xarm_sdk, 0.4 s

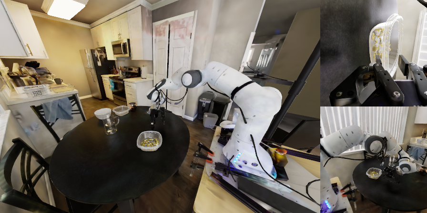R 572 58 74, -44 77 -46, -21 41 89, 38. Camera 137 582 573, 51 -75 -41, -82 -57 1
arm.set_servo_cartesian([571.9, 57.7, 73.9, 117.4, -1.0, -150.8])
arm.set_gripper_position(368)

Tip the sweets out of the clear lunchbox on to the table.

arm.set_servo_cartesian([559.5, 79.0, 56.7, 118.1, -0.1, -151.2])
arm.set_gripper_position(366)
